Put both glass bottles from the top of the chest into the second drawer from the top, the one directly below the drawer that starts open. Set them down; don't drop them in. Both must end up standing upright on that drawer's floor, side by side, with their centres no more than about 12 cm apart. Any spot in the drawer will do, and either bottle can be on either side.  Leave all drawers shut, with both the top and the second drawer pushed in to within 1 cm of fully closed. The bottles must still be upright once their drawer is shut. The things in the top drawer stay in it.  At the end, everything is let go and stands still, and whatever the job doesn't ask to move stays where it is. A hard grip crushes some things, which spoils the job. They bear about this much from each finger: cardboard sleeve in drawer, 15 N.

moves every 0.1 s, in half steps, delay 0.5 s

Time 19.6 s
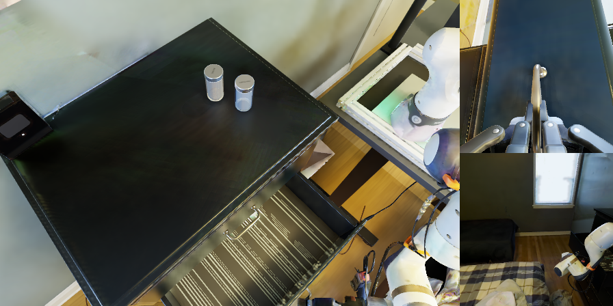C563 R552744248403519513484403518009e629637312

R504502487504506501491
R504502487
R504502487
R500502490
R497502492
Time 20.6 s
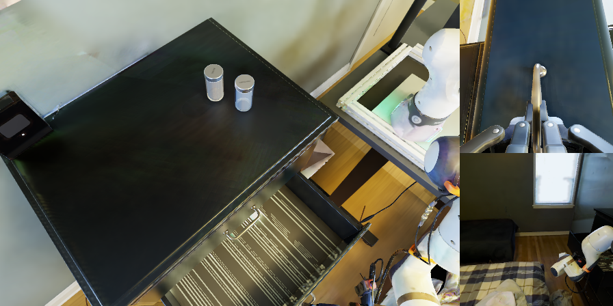C563 R554744245403516517486402515009e632641310

R493502497
R493502497
R493502497
R493502497
R493502497498498498533
R493502497498498498533
R493502497498498498532
R491500508500500500523
R494500511500500502514
R496500511502500502505
R499500508
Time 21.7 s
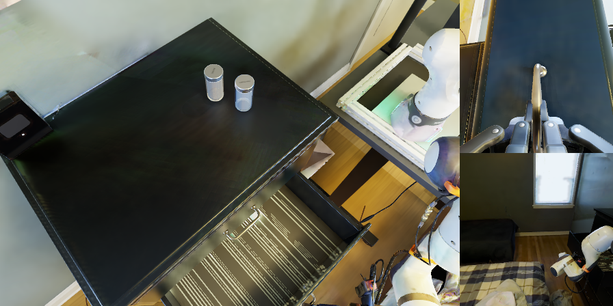C563 R554744244403517517485402515015e632642310

R501498506
R503496504
R503496504
R503494504
R503494504
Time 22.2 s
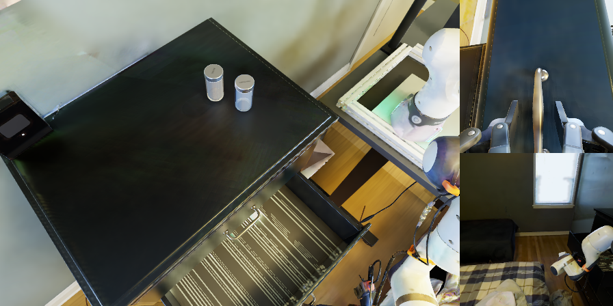C563 R553745244403518517485403516043e631642311

R503494504
R522488500498502498500
R542482497493506495500
R574454493487512486500
R599428495482518479500
R581386510479522475500
R553354525477522474500
R521338547477524474500
R501336565477524472500
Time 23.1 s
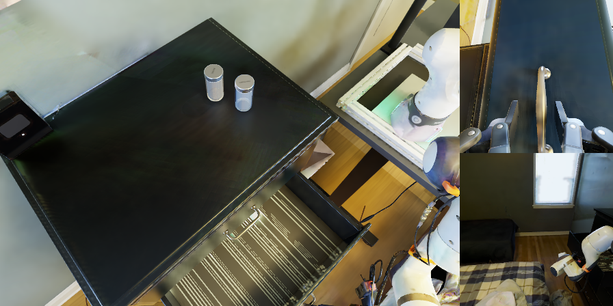C563 R556745244403519516484403517043e631640311

R492346579476522470540
R491354585476520468540
R490362593478518467539
R491366597478518467530
R490370603480516469521
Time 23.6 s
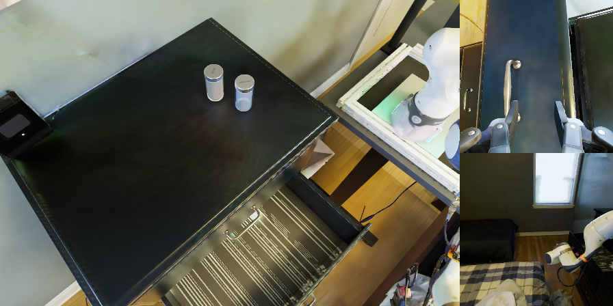C563 R567724242409533525475408531043e632621315

R486374606480516469512
R485376608480516469500
R482378607479514471500
R482380607479514471500
R482380605477514472500
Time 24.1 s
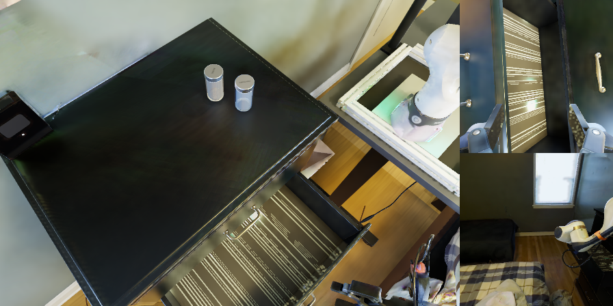C563 R562697255420552531466419548077e629593331

R484380602477514472500
R481380599477514472500
R479378597475514474500
R476380594475514474500
R474380592473514474500
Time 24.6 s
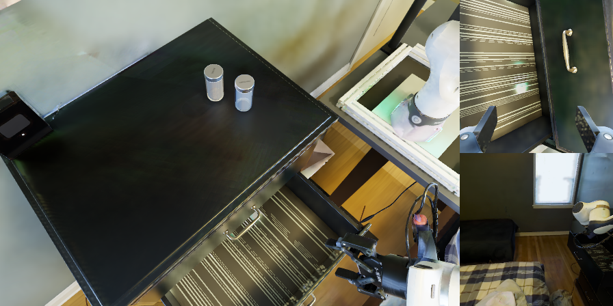C563 R555674274434567533461432562085e634575353

R473382590473514474500
R468388593473514472500
R462392594475516472500
R460408584477514474500
R460424570478512478500
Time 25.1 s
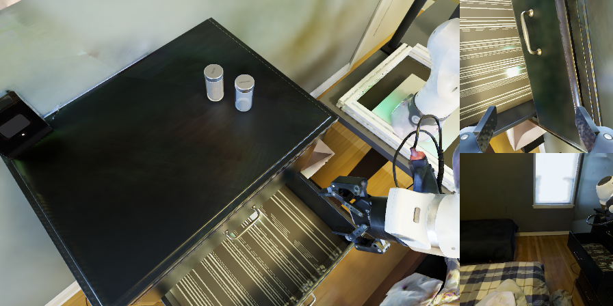C563 R549650295451582530460448576085e645565371

R460438560480510479500
R472456535485506482500
R468460536485506482500
R463462541483508483500
R452460551482510481500
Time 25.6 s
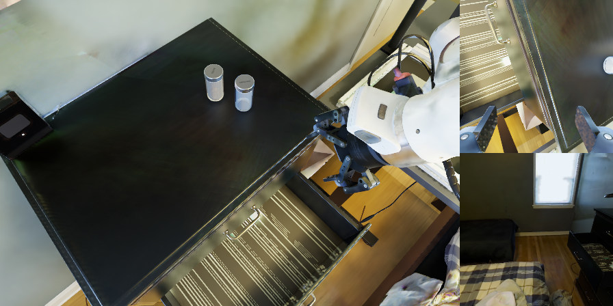C563 R542634314465591524463463585085e652563380

R456464538485508484500
R450470539485506484500
R446476540483506483500
R439480547482508481500
R443480536485506484500
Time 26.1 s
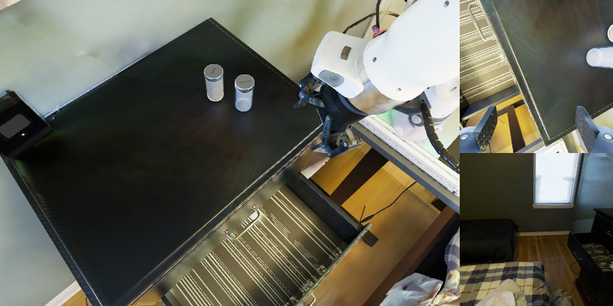C563 R537628326476595519466474590085e651563383

R440484537485506486500
R436486538483506487500
R431488547483508485500
R439488535485506486500
R437494535486504488500
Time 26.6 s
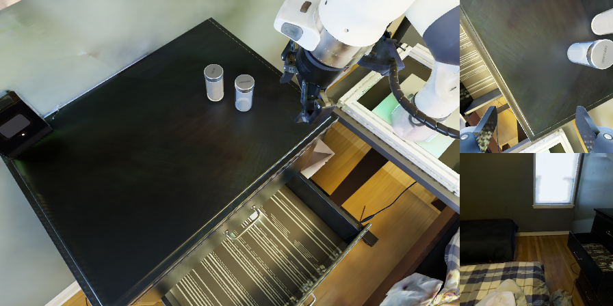C563 R529624340487598512471484595085e647563383

R440500529486504490500
R442502527488504490500
R446500526488502492500
R449498519489502494500
R459492507491500495500
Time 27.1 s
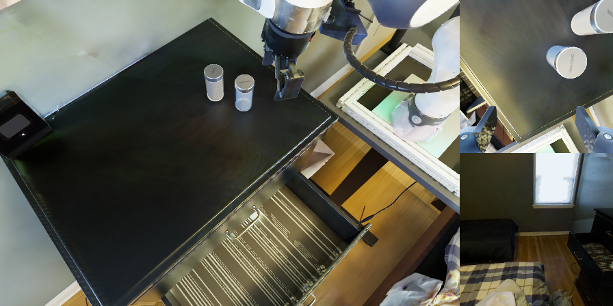C563 R521625351495600507476492597085e639565382

R464494502491498497500
R469494497494498499500
R469496497494498499500
R469496499494498501500
R467498500494498501500
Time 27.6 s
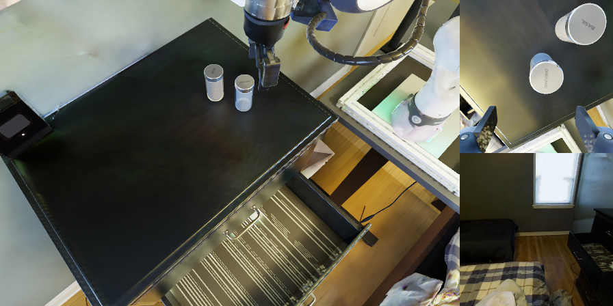C563 R515628358500600503479497598085e633566382

R468498502494498501500
R467496498492496501500
R469492495492496503500
R470488491492498503500
R472486489492498503500
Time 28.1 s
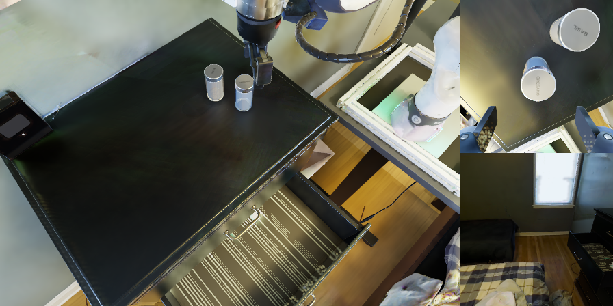C563 R513630360501600503480497598085e630567381

R472486489492498503500
R472486489494498503500
R474488492494498503500
R483494495
R491498495
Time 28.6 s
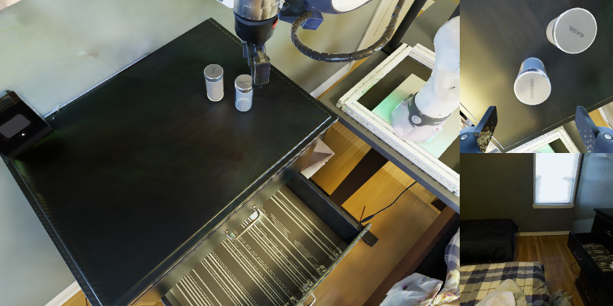C563 R513631361502600503479498598085e629568381

R498498498
hold
R504498499
R506500501
R506500501
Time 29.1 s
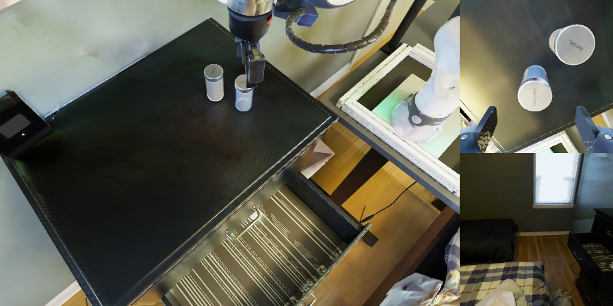C563 R509630360500600500478500598085e627569381

R506500501
R506500501
R506500501
R506500501
R506500501
R504516501
R504534499
R504558499
R502576500
R500570498
R500558498
R497540496
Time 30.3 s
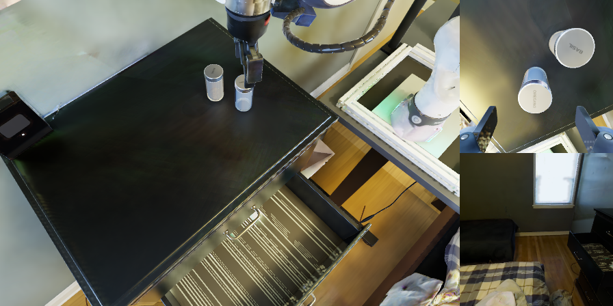C563 R509630360501600500478500598085e627569381

R497530496
R495522497
R495518497
R497514496
R497512496
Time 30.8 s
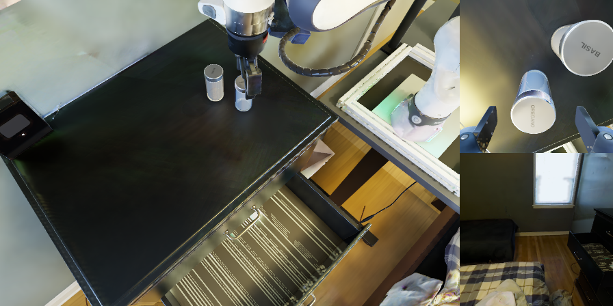C563 R510641360503600500479501598085e627569381

R497510494501500506460
R497508494501500506460
R497506496501500504460
R498506498501500504460
R498506498501500504460
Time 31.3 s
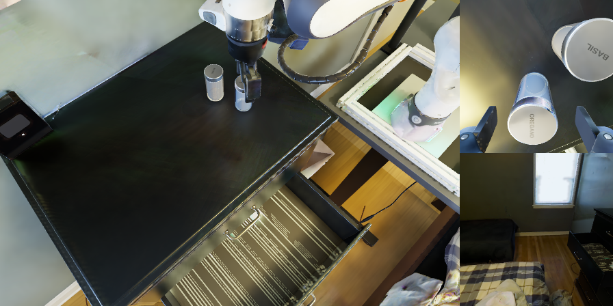C563 R510643360503600500479500598085e627569381

R498506500501500504460
R500504500501500504460
R502504502500500502460
R502504502500500502460
R502504502
